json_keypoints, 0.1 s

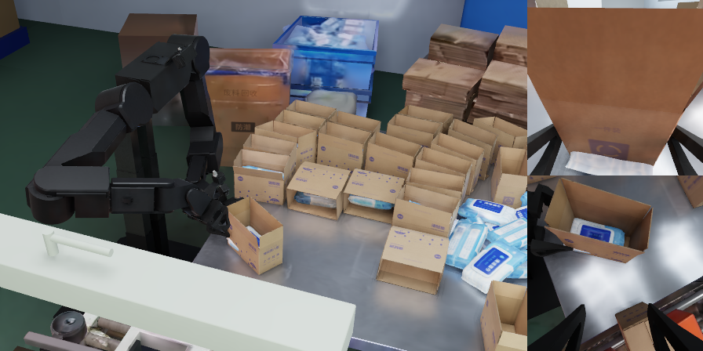R 316 -294 219, 33 47 -82, 91 -38 15, 59. L 299 -110 56, 88 -44 -17, -44 -90 1, 99. Camera 866 -1466 1253, -28 78 -56, 94 34 0
{"right": {"points": [276.4, -350.1, 317.6, 279.4, -278.9, 213.2, 352.1, -308.9, 225.1]}, "left": {"points": [193.3, -57.1, 76.9, 272.6, -163.2, 56.8, 325.5, -56.1, 55.1]}}

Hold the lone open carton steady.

{"right": {"points": [276.2, -350.2, 317.6, 279.1, -279.1, 213.0, 352.1, -309.2, 225.1]}, "left": {"points": [219.7, -46.9, 76.3, 285.8, -161.8, 55.3, 351.5, -61.4, 56.0]}}
